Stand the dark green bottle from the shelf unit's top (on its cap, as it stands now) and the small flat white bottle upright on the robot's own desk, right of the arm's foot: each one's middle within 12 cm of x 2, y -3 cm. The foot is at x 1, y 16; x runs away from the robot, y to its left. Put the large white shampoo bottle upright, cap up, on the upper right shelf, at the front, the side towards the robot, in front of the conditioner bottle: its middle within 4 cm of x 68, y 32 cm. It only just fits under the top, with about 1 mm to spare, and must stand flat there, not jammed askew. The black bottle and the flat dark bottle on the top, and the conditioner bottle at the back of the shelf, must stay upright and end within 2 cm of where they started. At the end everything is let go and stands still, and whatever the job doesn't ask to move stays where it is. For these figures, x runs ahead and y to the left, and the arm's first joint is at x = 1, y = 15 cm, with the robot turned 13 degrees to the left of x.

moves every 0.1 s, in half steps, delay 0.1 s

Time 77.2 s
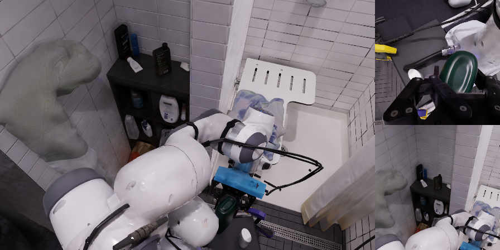C553 R530716320476583450411501545055e465610282

R504548484500506502490e527484509
R504532497e530486504
R502522500
R502510502
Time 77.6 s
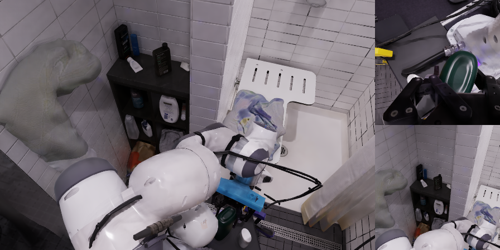C553 R530724318474583451412500547055e467609284

R502506498
R502502498500500500530
R500502498500500500530
R500502498500500500530
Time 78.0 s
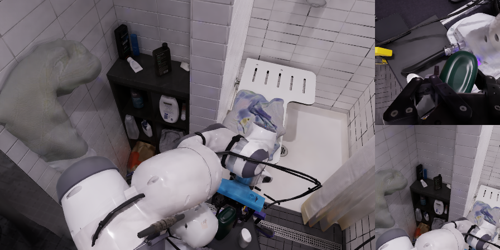C553 R531724318474583451412500547062e468608284

R500500500500500500522
R502498500500500500514
R500498500500500500505
hold
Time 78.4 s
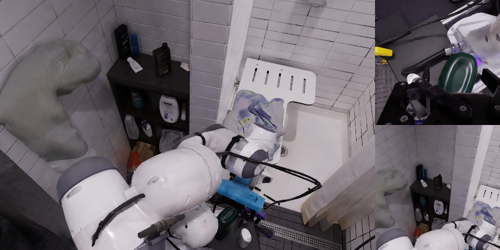C553 R531724318474583451412500547085e468608284

hold
R506478513
R515454528
R519434541
R517432540
